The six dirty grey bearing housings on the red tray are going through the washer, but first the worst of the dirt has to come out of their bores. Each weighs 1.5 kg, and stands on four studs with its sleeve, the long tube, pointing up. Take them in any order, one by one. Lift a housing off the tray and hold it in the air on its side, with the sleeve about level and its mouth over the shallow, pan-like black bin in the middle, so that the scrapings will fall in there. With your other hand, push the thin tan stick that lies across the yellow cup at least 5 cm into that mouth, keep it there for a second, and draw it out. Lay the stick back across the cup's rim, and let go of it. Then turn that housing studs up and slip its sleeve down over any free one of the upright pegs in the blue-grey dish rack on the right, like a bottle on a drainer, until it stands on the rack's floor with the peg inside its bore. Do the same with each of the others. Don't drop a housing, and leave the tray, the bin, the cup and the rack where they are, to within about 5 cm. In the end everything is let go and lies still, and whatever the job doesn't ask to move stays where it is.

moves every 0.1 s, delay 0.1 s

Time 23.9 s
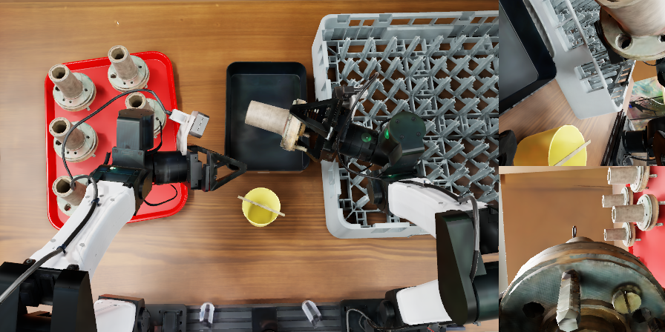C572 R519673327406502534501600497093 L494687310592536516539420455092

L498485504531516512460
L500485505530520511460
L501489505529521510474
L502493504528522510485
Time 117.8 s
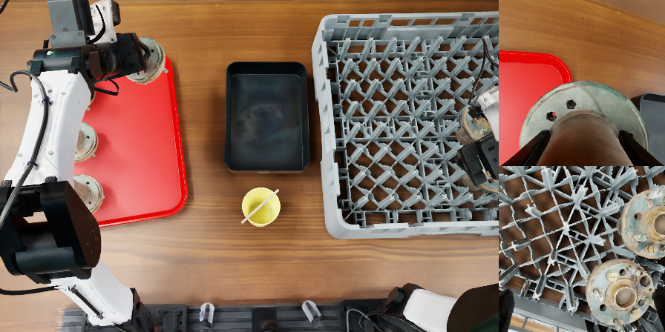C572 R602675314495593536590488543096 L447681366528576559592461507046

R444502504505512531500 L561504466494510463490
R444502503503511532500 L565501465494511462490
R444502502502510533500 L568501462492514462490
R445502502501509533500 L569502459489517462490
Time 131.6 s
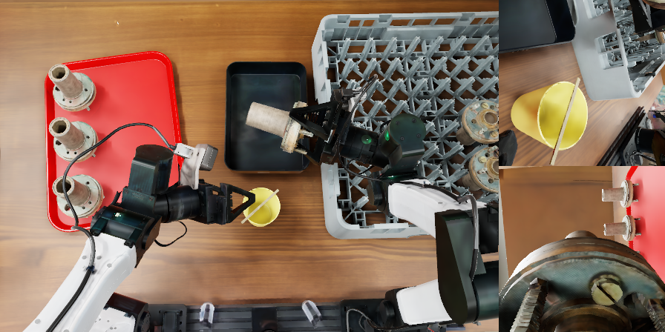C572 R519674325405501531500600496093 L496690296580556523560427469081

L502492500524511521460
L502492500523511521474
L502492501523511521485
L502492501522510521500
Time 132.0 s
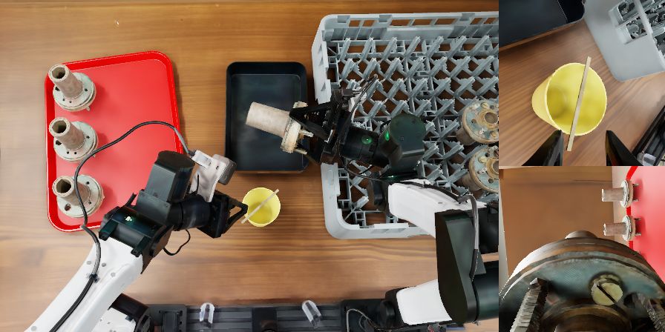C572 R519674325405501531500600496093 L497694292568570522569447451028

L501492501522510521500
L501491502521509519500
L500488506518506513500
L500487507516505511500
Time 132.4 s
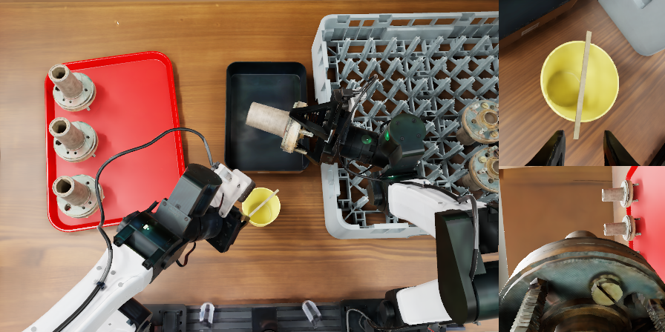C572 R519674325405501531500600496093 L498697288555580524571470437027

L501487506514505510500
L503486504514506510500
L504486506513505508500
L504487505512504509500
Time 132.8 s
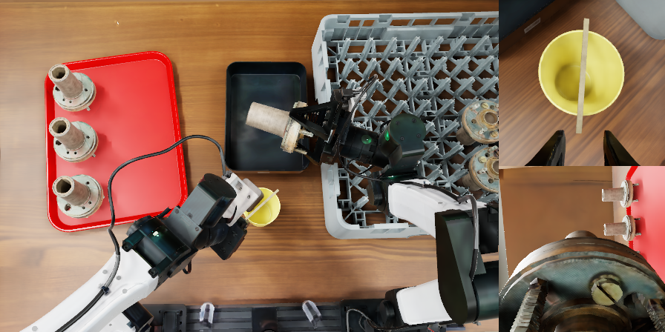C572 R519674325405501531500600496093 L497699286546584527570484430027

L503489504511504509500
L503489505510503507500
L503487508508502503500
L503486508506501501500
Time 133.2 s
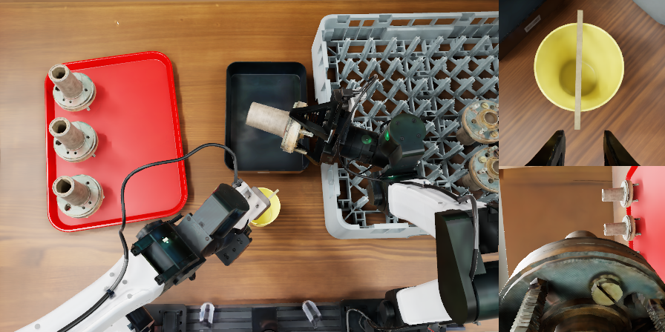C572 R519674325405501531500600496093 L497699285539587531568495427027

L504486507505501500500
L505486507505501499500
L505486506505502499500
L504488505504501499500
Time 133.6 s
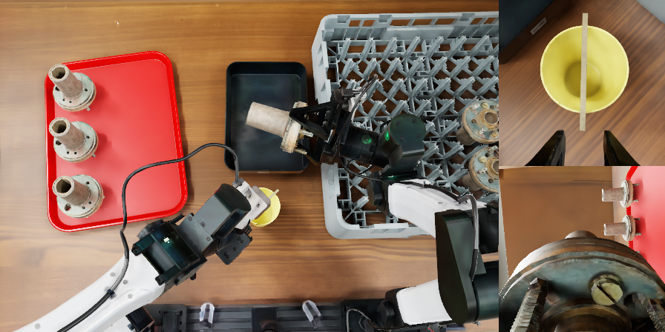C572 R519674325405501531500600496093 L497698286538586533568498427027

L503492502
L501495501
L500498500
hold
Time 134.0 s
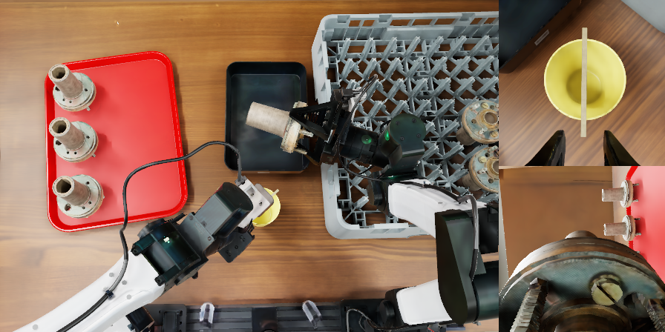C572 R519674325405501531500600496093 L498696287539585535567500426027

hold
hold
hold
hold
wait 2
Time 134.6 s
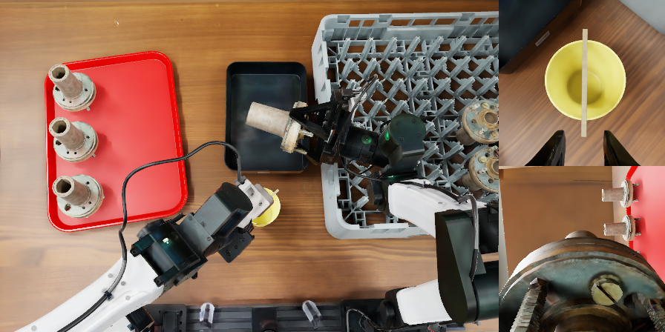C572 R519674325405501531500600496093 L498696287539585535567500426027

hold
L498509499497500502500
L496516499496500504500
L496517499495501504500
L497521498494501505500
L498522498494501505500
L497522499494500505500
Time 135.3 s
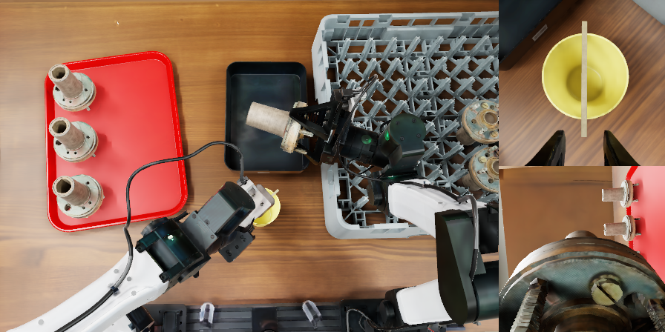C572 R519674325405501531500600496093 L498699287536587533567500425027

L498518499495500504500
L498516500496500503500
L499516501496500503500
L499517501496500503500
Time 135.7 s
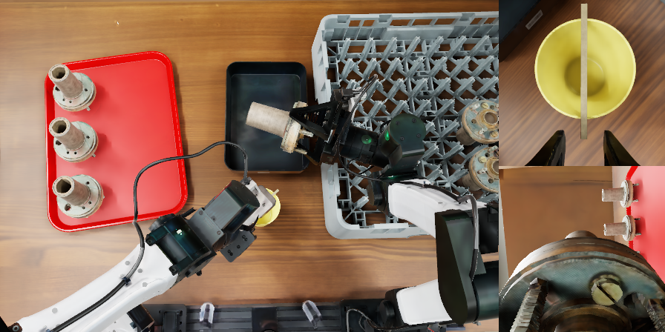C572 R519674325405501531500600496093 L498702287533590530566500425027

L499517500496500503500
L499513500496499502500
L499511500497499501500
L499508500
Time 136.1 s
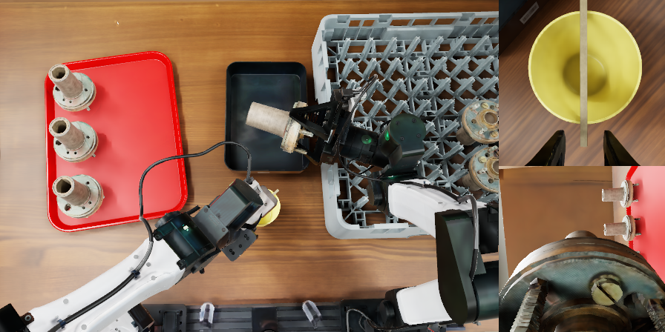C572 R519674325405501531500600496093 L498705287531591528566500425027

L499508500
L498508500
L498508500
L498507499
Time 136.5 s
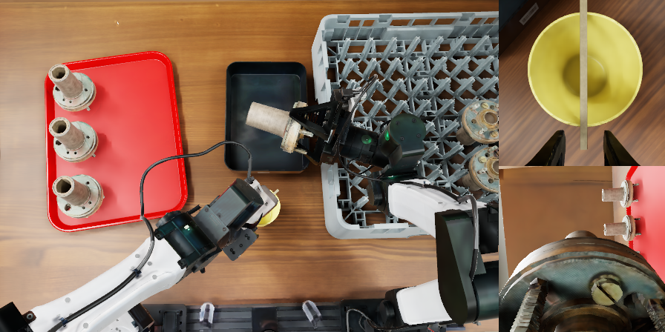C572 R519674325405501531500600496093 L498705287531591528566500425027

L498506498
L498505498
L498504498
L498504498
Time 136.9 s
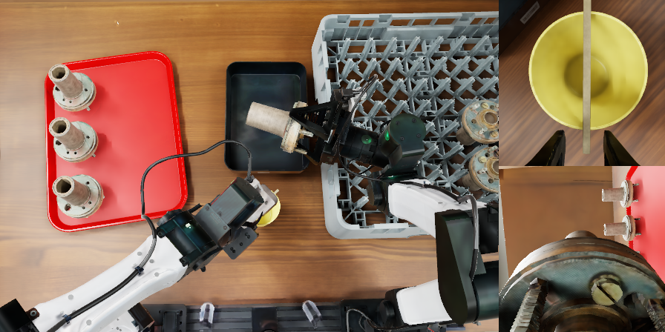C572 R519674325405501531500600496093 L498706288531591528567500426027

L498503498
L499502499
hold
hold
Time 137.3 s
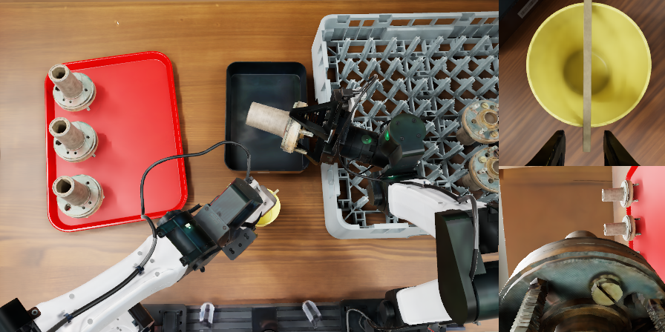C572 R519674325405501531500600496093 L498707287530592527567500426027

hold
L500500500500500500473
L500500500500500500473
L500500500500500500493
hold
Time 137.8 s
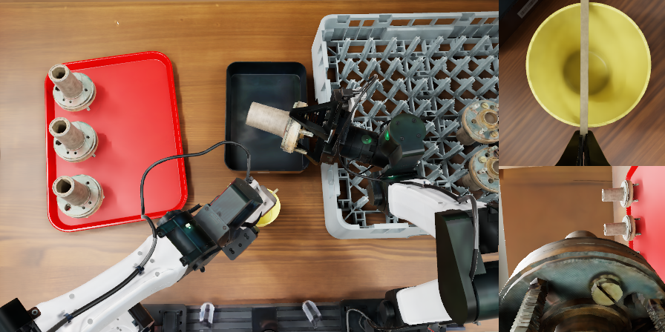C572 R519674325405501531500600496093 L498707287530592527567500426004

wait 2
L500491500502500498498
L499481500504500495498
L496470503507502493498
L493463506509504492498
L485468515508510496498
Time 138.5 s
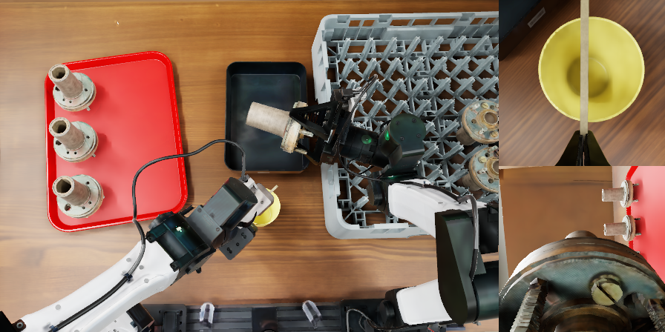C572 R519674325405501531500600496093 L497702288534589530567499426004

L480473523507515500498
L481475527507519502498
L485471530509523501498
L485473530509525502498
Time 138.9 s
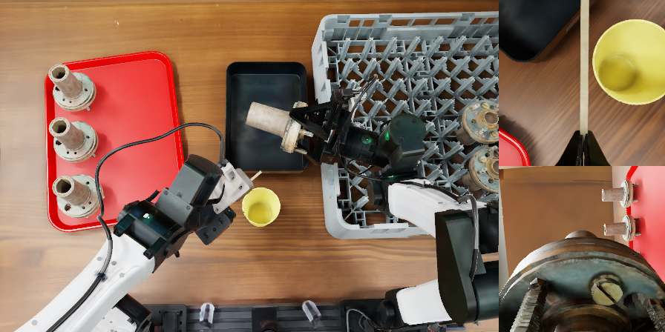C572 R519674325405501531500600496093 L488697295536588531563502422004

L484474529508526503498
L485473531509527503498
L485472533510528502498
L487474531510526502498
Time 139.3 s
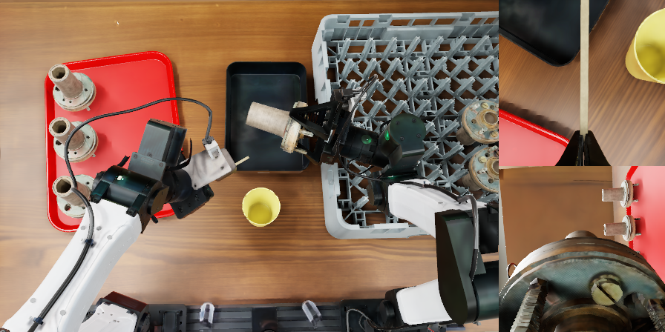C572 R519674325405501531500600496093 L479692305537589526548506412004

L488474531511527502498
L488474533511529503498
L492477528510524502498
L495477531511525501498
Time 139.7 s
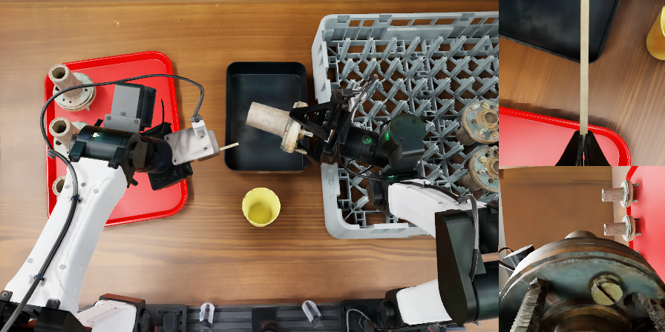C572 R519674325405501531500600496093 L472688315539589522528511405004

L496476533511526501498
L497479529510521500498
L503480530511522500498
L508479529510523500498
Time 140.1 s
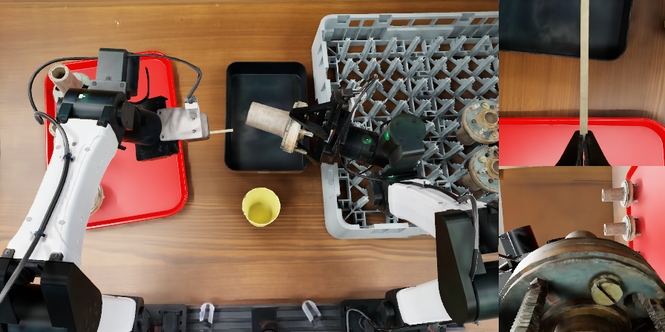C572 R519674325405501531500600496093 L470684324542589519508517402004

L508481527509520500498
L510484523509519500498
L510484520508517499498
L512485519508516499498
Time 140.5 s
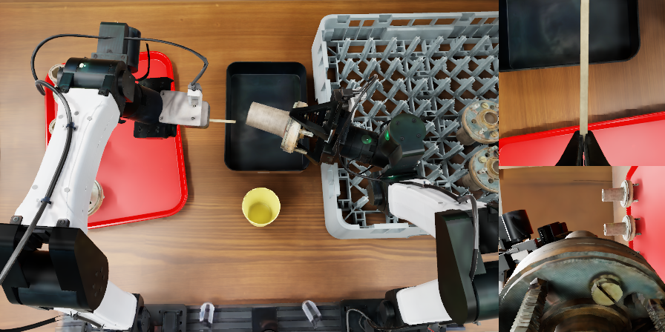C572 R519674325405501531500600496093 L471681332544588517491523403004

L512486516507514499498
L511488511505512499498
L511488510505510499498
L511489509504510498498
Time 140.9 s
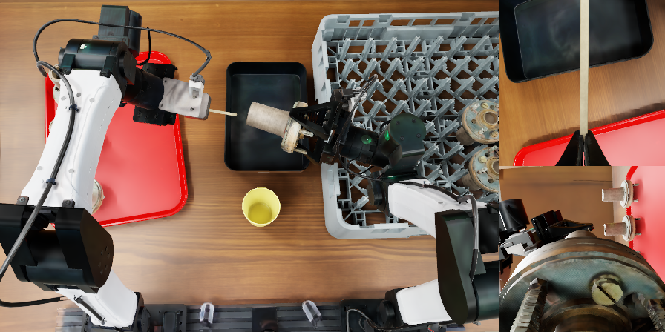C572 R519674325405501531500600496093 L472679337545588516481527406004

L511489509504509498498
L512489509504509498498
L512489508504509499498
L512490506504508499498
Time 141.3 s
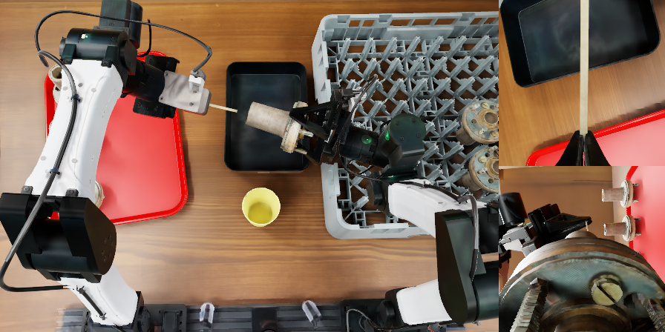C572 R519674325405501531500600496093 L472679340546588515475529408004

L511491503503507498498
L511492501502506498498
L510492500502505498498
L510492500502504498498
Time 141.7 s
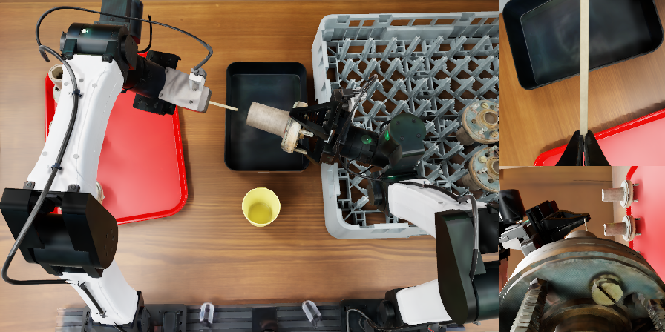C572 R519674325405501531500600496093 L473678341546587515472530409004

L510492500501503498498
L509493500501503499498
L506496500
L502499500
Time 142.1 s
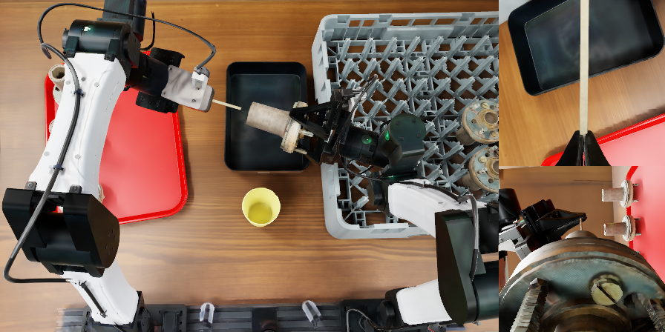C572 R519674325405501531500600496093 L475676341548587515470532410004

hold
hold
hold
hold
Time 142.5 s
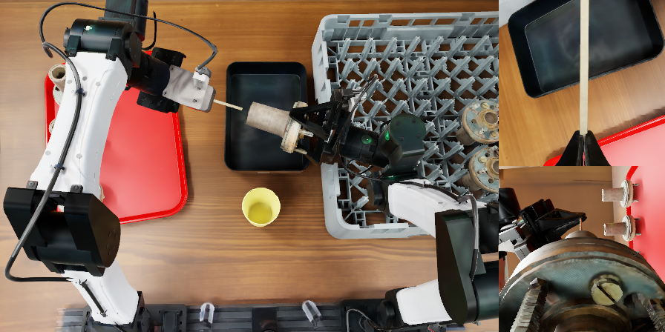C572 R519674325405501531500600496093 L475676341548587514469532410004

L507500497
L514500495500499500498
L526501491
L529501488
L520501487498496500498
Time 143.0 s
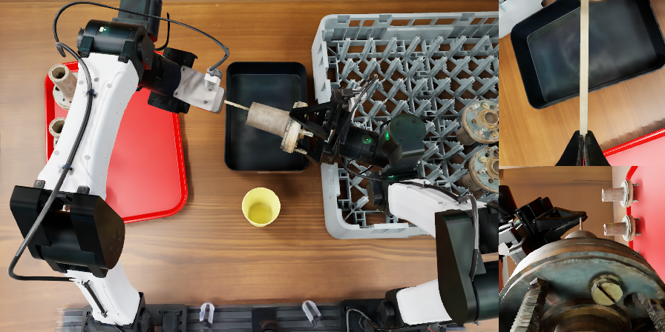C572 R519674325405501531500600496093 L482677341549586513467532411004

L514496488499495501498
L511493490501495501498
L511492490502496501498
L510494490502496501498
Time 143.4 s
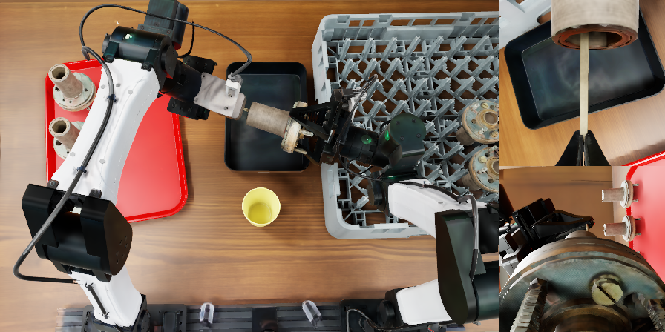C572 R519674325405501531500600496093 L489678338549586511468530410004

L505494492502496502498
L503495493501496502498
L503494493502496502498
L503494494502496501498
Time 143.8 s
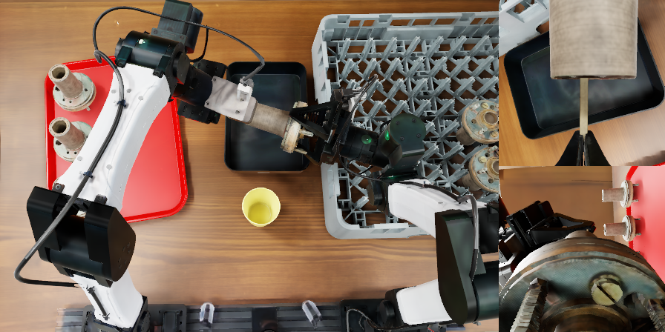C572 R519674325405501531500600496093 L493678336549586511468530410004

L503494493502497501498
L501494494502497501498
L499494495502497501498
L497494496502497501498
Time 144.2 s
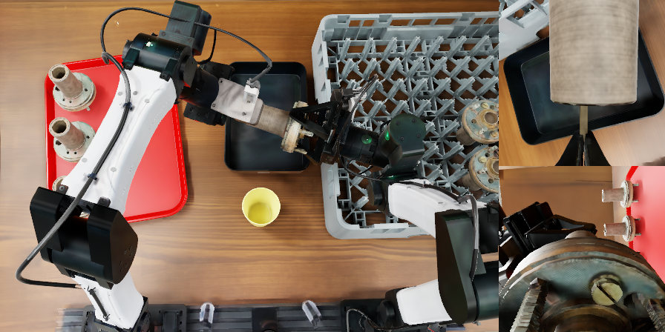C572 R519674325405501531500600496093 L496678336549586511468530410004

L496494496502497501498
L496494496503497501498
L496494496503497502498
L496494496502497502498
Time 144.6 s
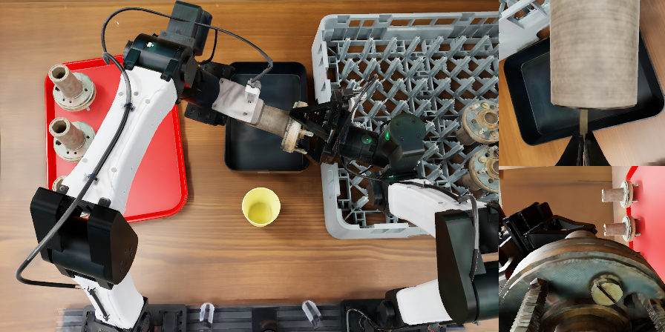C572 R519674325405501531500600496093 L496678335549586512468530410004

L496495497502497501498
L497497498
L498500499
hold
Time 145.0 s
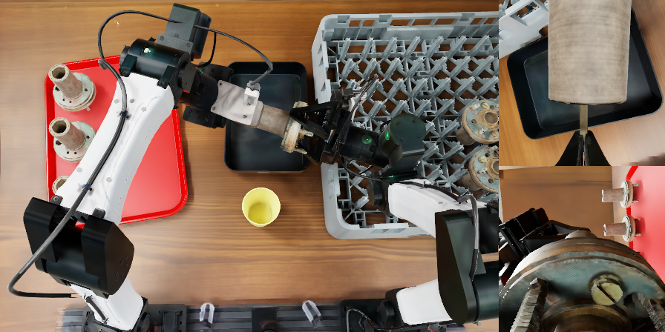C572 R519674325405501531500600496093 L495676334548587515470532410004

hold
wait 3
L490499504
L481499507
L470499511
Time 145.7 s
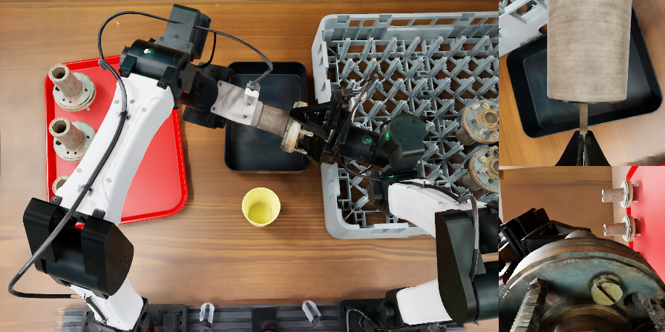C572 R519674325405501531500600496093 L494677335547587515471531410004

L460498514
L460497517501503499498
L463498514501501498498
L464504509499499497498
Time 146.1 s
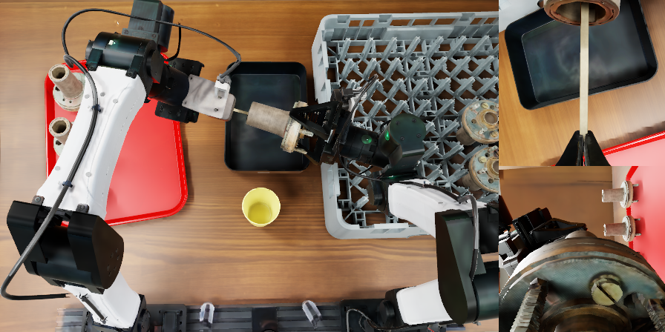C572 R519674325405501531500600496093 L481675337546587516473531409004

L471511492495491497498
L479515478492485496498
L488514466491480496498
L490507464492476496498
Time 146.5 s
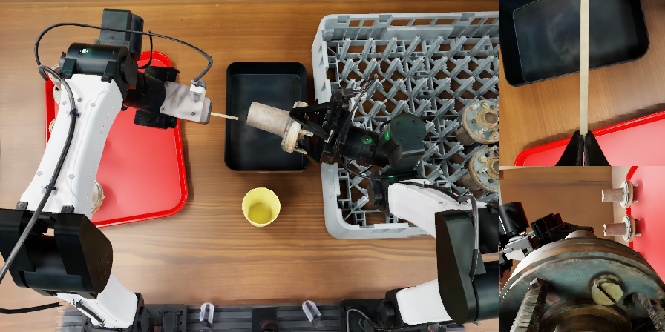C572 R519674325405501531500600496093 L472680334545588517482527405004

L496508463491474496498
L501513463490474497498
L502513473491479498498
L509514473491479497498
